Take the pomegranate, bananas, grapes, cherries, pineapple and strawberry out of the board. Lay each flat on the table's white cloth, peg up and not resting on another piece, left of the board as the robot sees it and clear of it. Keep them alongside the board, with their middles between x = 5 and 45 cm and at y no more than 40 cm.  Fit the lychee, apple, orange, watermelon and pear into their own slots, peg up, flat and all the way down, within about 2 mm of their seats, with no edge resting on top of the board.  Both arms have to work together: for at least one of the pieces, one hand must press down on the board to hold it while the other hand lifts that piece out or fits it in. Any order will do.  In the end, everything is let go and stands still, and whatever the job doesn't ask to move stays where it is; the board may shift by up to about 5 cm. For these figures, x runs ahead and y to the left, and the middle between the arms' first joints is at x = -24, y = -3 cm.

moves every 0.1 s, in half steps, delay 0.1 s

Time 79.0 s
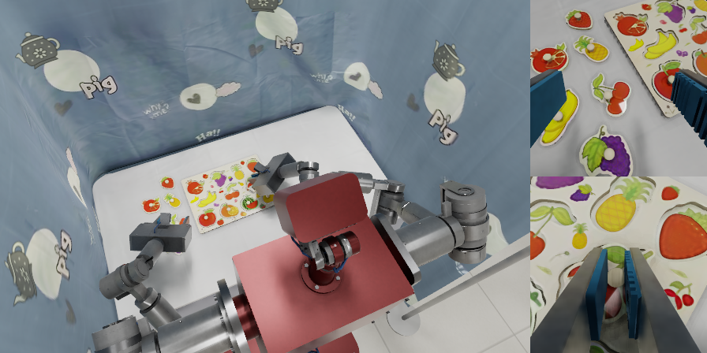C558 R491771415445577532551501586011e595724379 L433750366502569572600500497073e454744274

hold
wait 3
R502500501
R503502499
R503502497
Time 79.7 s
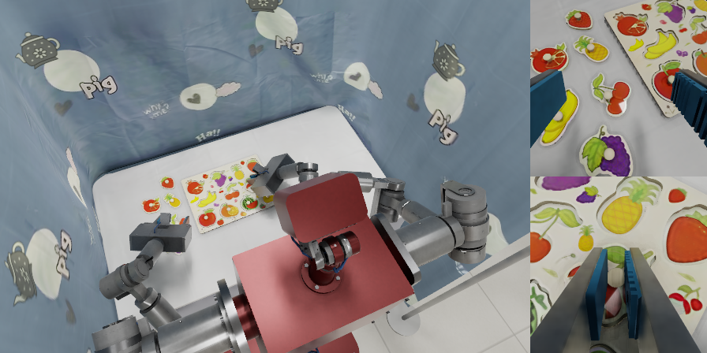C558 R490771414444576532550501586011e595724380 L433750366502569572600500497073e454744274

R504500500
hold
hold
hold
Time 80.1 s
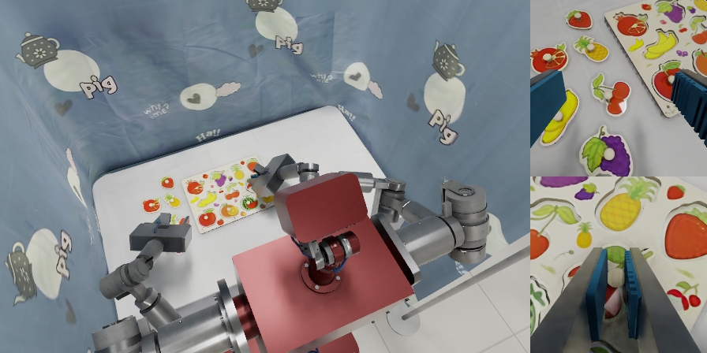C558 R491772414444577532550501586011e596724379 L433750366502569572600500497073e454744274

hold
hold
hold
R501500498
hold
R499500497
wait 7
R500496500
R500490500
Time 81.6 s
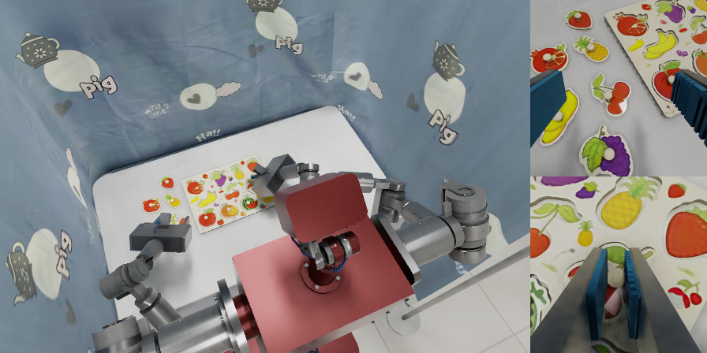C558 R491772414444577532550501586011e596724379 L433750366502569572600500497073e454744274

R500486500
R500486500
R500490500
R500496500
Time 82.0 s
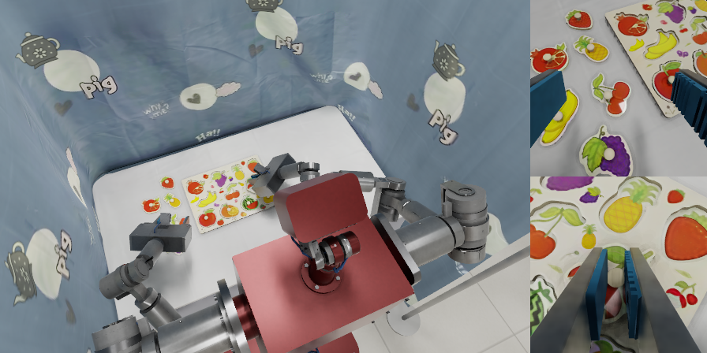C558 R491770413445577531550501587011e596723380 L433750366502569572600500497073e454744274

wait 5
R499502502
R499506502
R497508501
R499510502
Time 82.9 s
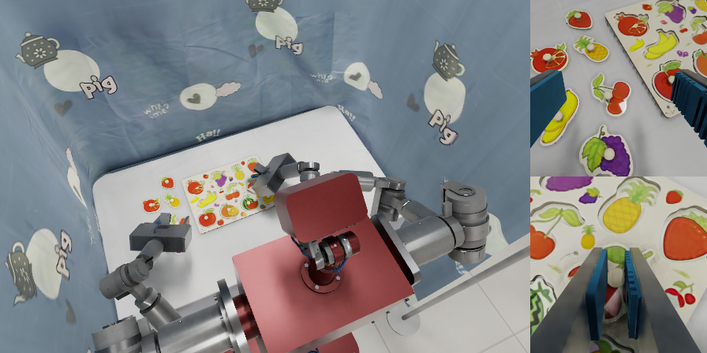C558 R491770414445577532550501586011e596723380 L433750366502569572600500497073e454744274

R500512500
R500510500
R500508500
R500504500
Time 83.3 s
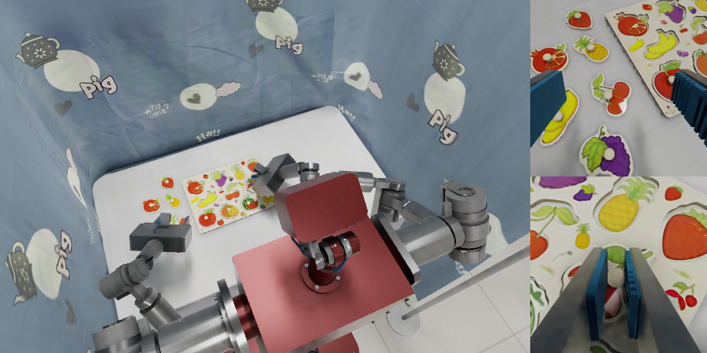C558 R491771414445577532551501586011e596724380 L433750366502569572600500497073e454744274

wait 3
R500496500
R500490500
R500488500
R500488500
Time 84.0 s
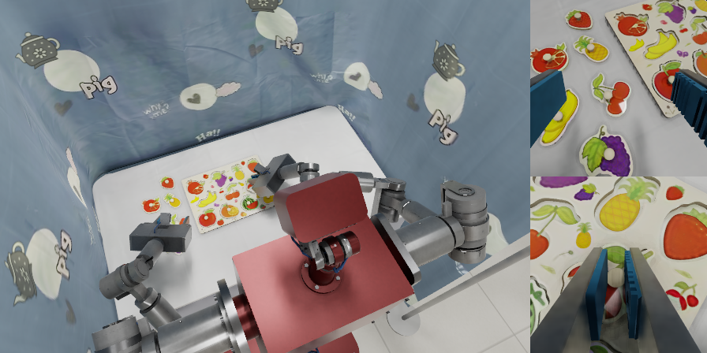C558 R491771414445577532551501586011e596724380 L433750366502569572600500497073e454744274

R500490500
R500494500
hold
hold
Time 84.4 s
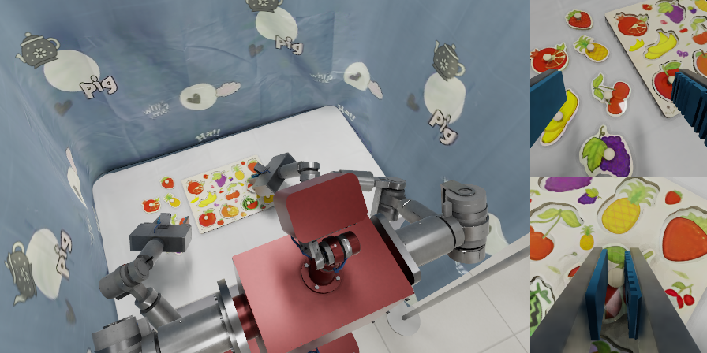C558 R491770414445577532550501586011e596723380 L433750366502569572600500497073e454744274

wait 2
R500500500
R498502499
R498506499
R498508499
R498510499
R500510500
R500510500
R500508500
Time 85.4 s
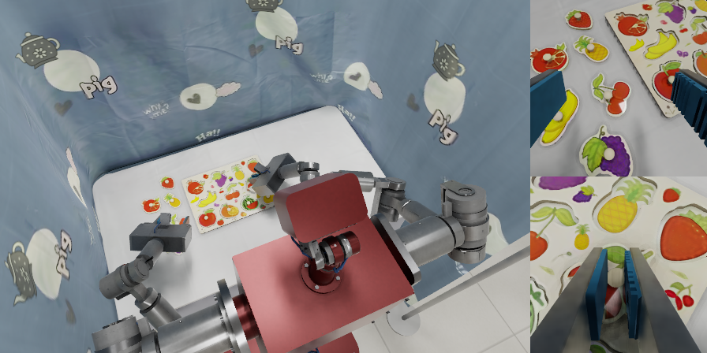C558 R491771414445577532551501586011e596723380 L433750366502569572600500497073e454744274

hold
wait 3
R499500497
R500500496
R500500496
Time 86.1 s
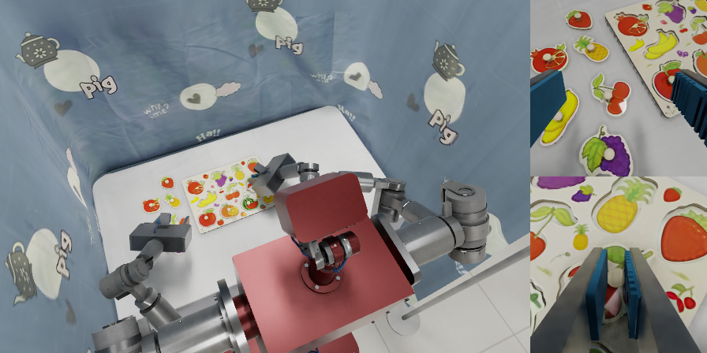C558 R491771415444577532551500586011e596724380 L433750366502569572600500497073e454744274

R498500495
R497500497
R499500497
R499500497
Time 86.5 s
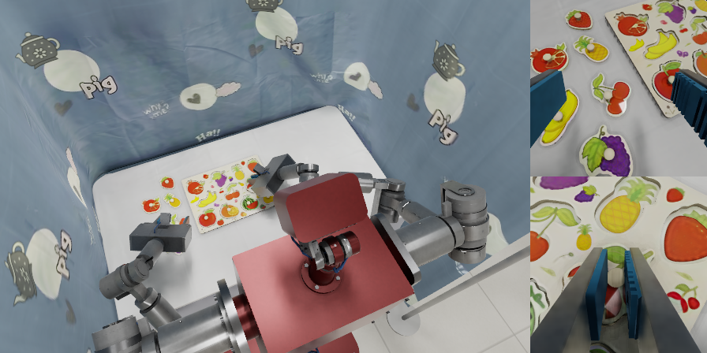C558 R491771414444577532551500586011e596724379 L433750366502569572600500497073e454744274

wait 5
R501500498
R502502496
hold
R501500498
hold
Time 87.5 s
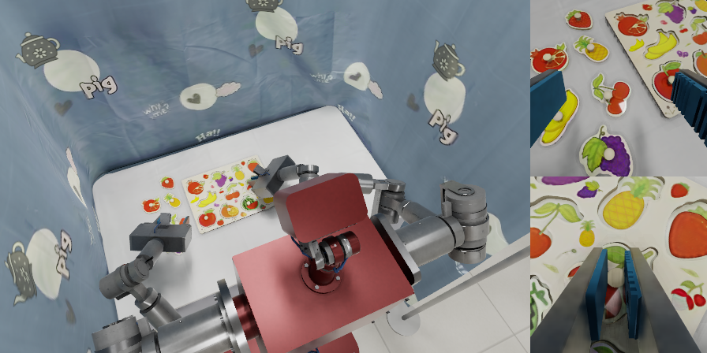C558 R491772413445577532551501586011e596724379 L433750366502569572600500497073e454744274

R501498498
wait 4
R499500502
hold
R501500503
hold
hold
R499502502
hold
hold
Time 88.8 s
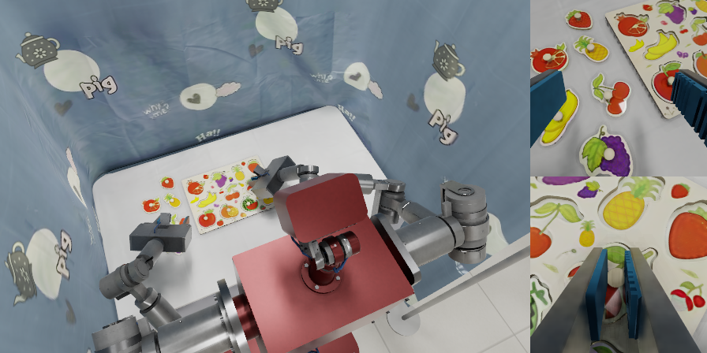C558 R491772413445577532551501586011e596724379 L433750366502569572600500497073e454744274

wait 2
R500500500500500500520
R500500500500500500520
R500490500500500500509
R500480500
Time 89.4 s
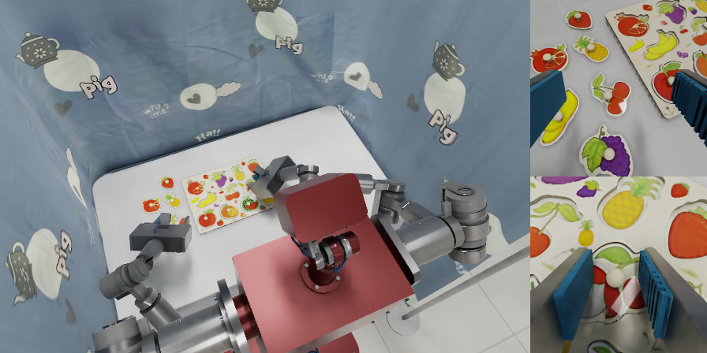C558 R491772412445577532551501586030e596724379 L433750366502569572600500497073e454744274

R511464494501498503500
R524450488503498503500
R552442478504494506540
R572438467506490511540
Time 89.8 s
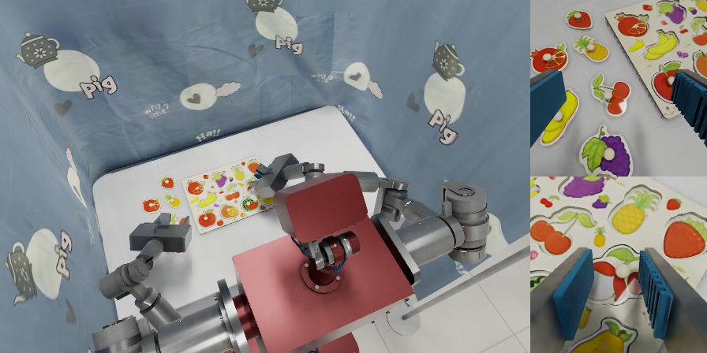C558 R494763409442575531548501588041e600724380 L433750366502569572600500497073e454744274

R574444472505492509521
R563448474503494508500
R538460488502496505500
R517476496
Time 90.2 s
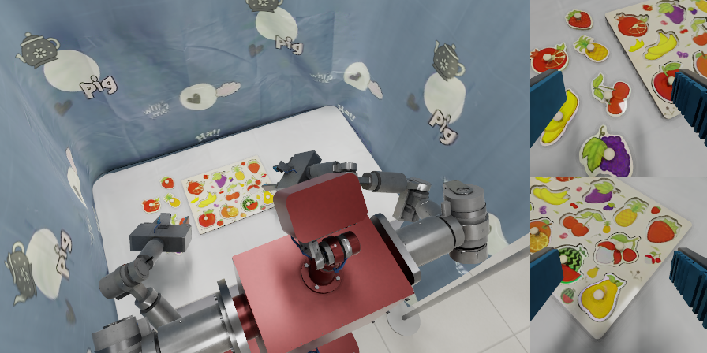C558 R507751404435570530544501590073e614724380 L433750366502569572600500497073e454744274

R505488498
hold
hold
hold
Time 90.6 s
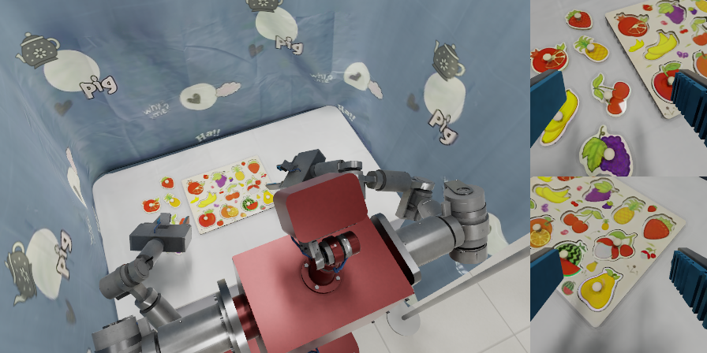C558 R509750404435570530543501590073e616724381 L433750366502569572600500497073e454744274

hold
hold
hold
hold
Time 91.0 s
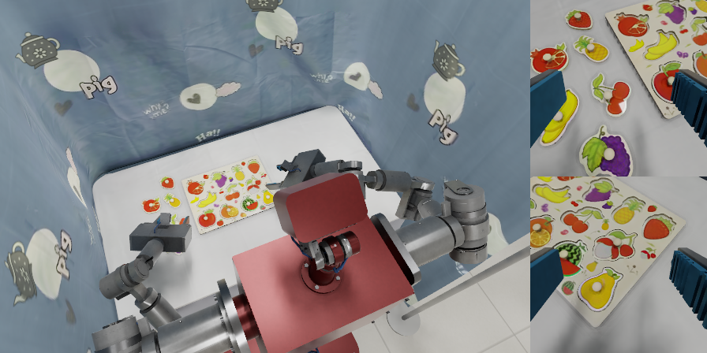C558 R509750404435570530543501590073e616724381 L433750366502569572600500497073e454744274

hold
hold
hold
hold
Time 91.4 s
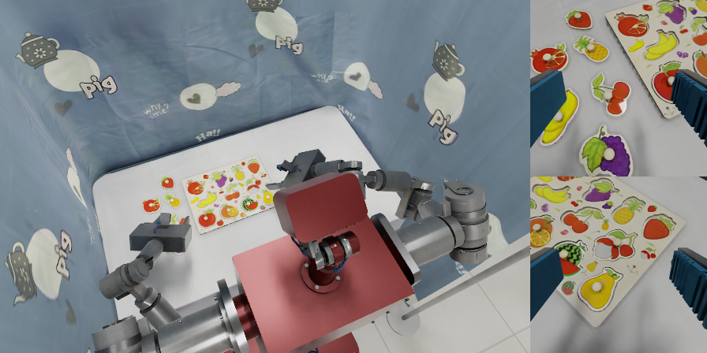C558 R509750404435570530543501590073e616724381 L433750366502569572600500497073e454744274

hold
hold
hold
hold
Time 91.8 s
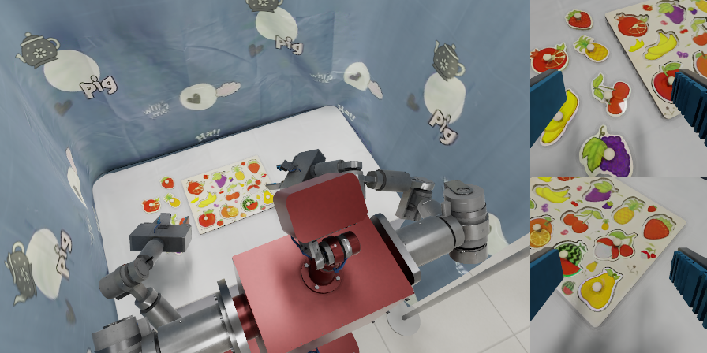C558 R509750404435570530543501590073e616724381 L433750366502569572600500497073e454744274

done
